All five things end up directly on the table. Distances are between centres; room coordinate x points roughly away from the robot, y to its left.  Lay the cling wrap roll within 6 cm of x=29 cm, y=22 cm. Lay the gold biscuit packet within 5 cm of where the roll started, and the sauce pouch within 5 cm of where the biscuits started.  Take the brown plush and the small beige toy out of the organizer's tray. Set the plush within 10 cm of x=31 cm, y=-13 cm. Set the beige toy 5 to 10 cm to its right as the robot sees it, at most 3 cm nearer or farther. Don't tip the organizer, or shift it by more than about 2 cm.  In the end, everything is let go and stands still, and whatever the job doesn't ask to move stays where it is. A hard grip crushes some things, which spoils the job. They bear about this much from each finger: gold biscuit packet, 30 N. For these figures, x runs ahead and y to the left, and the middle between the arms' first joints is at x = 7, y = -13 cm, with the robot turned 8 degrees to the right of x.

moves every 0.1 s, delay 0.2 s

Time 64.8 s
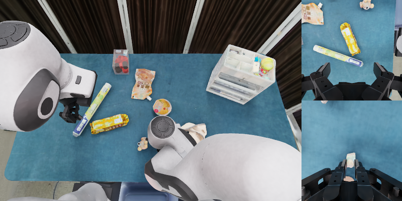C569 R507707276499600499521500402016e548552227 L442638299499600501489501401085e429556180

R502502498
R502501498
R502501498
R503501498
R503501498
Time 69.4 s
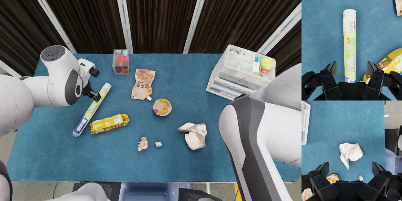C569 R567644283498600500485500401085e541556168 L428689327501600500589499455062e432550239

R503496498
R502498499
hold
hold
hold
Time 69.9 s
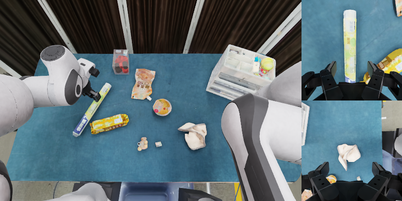C569 R568643282499600498487497401085e541556169 L429689327501600500589499455062e432550239

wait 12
L500500498
L500500498
L500500498
L496506493
L493512488
L488523482
L483533479
L484540484
L487545490
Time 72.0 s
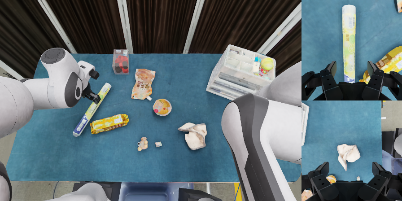C569 R568643282499600497487497401085e541556169 L428691324500600499589499455062e432550239

L492546497
L495545502
L496540505
L496535506
L496529507
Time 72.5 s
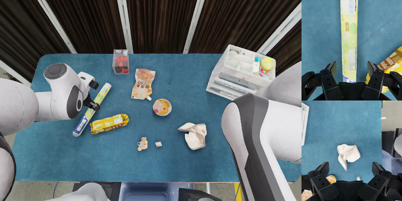C569 R568643282499600497487497401085e541556169 L425702319500600499589500455062e430553245

L496525508
L496519509
L496515509
L496512509
L496511509
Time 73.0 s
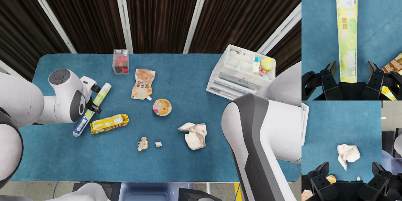C569 R568643282499600497487497401085e541556169 L425709318500600499589499455062e429555252

L497510508
L499508506
L501505503
L502502501
hold
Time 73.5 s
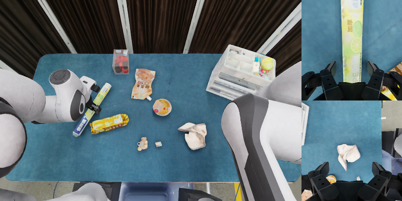C569 R568643282499600497487497401085e541556169 L424712320501600500589499455062e428557255

L500497499
L499496499
L499496499
L499496499
L500496499
L500497499
L500497499
L500497499
L500497498
L500498498
L500499497
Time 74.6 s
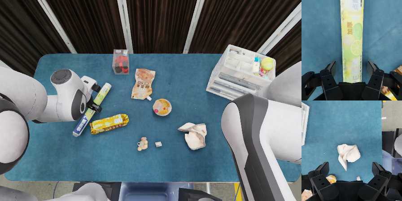C569 R568643282499600497487497401085e541556169 L424712321500600500589500455062e428558256

L500499496
L500500496
L500500496
L500500497
L500500498
hold
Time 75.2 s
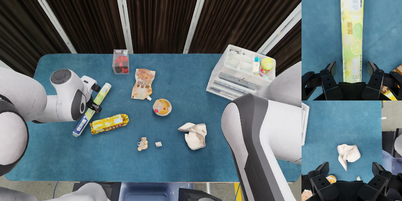C569 R568643282499600497487497401085e541556169 L424712321500600500589500455062e428558256

hold
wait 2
L500500500500500500460
L500500500500500500460
L500500500500500500460
L500500500500500500460
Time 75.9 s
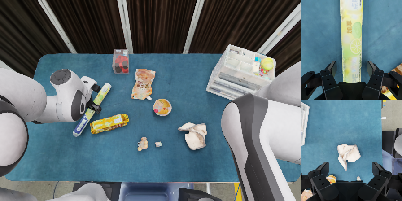C569 R568643282499600497487497401085e541556169 L424712321500600500589500455053e428557256

L500500500500500500466
L500500500500500500465
L500493500500500500465
L500486500
L500473501
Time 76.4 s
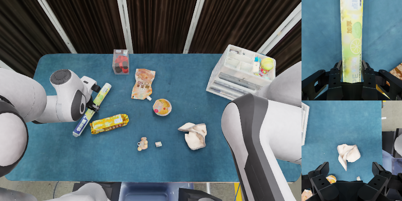C569 R568643282499600497487497401085e541556169 L424712320500600500589500455035e428557255

L500462501
L499449496
L498439490
L493451473500511497490
L487466457499522494490
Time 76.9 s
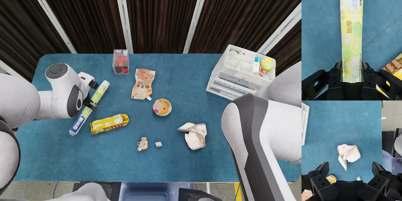C569 R568643282499600497487497401085e541556169 L423703321499600499589500455035e429553247

L481483445497531492490
L477494439496534491490
L476498440495535491490
L478498443495535492490
L479497445494536493490
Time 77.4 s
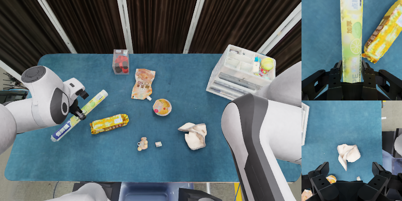C569 R568643282499600497487497401085e541556169 L418692307503600494575494434035e431548229

L479496446494536494490
L476495446494537496490
L474494446494537496490
L475501451495532497490
L477507455497526498490
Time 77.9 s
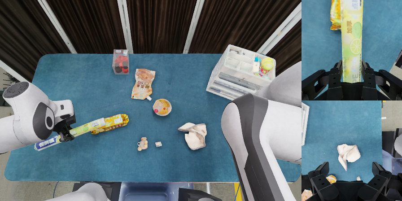C569 R568643282499600497487497401085e541556169 L410693284507598481538479410035e431547218

L484522470499517499490
L490535483500510500490
L493539495502506500490
L494541501500504500490
L492538503499503500490
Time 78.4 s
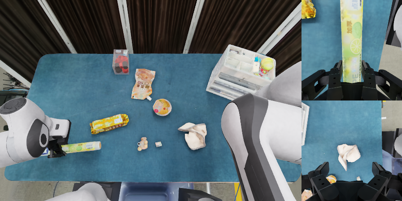C569 R568643282499600497487497401085e541556169 L404698268502597474510474404035e431547214

L491534504
L490526505
L489520507
L488515508
L488514509
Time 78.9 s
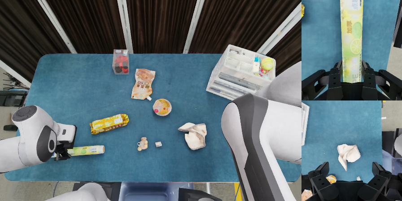C569 R568643282499600497487497401085e541556169 L405708266503596474507474404035e426548227

L489511508
L489510508
L490508508
L490508508
L490507508
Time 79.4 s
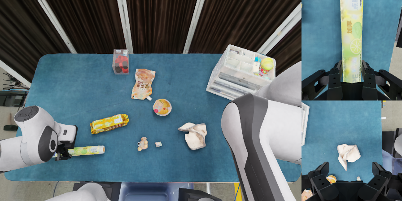C569 R568643282499600497487497401085e541556169 L405710267503596474507473404035e425549231

L490507508
L491507506
L494507503
L497505501
L500503500
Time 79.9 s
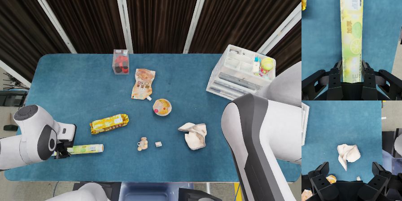C569 R568643282499600497487497401085e541556169 L403711269502597475507474404035e424549233

hold
hold
hold
L501499500500500500515
L501499500500500500515
